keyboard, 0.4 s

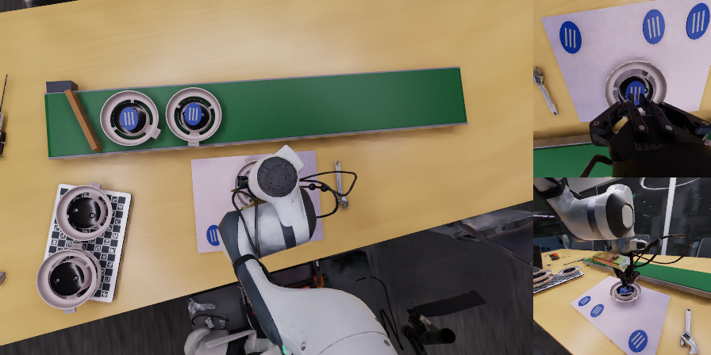R 65 839 33, 0 100 0, -100 0 4, 21. Camera 893, 9 99 6, 100 -9 0

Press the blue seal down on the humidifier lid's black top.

> d1 f9 s4 k1 x21
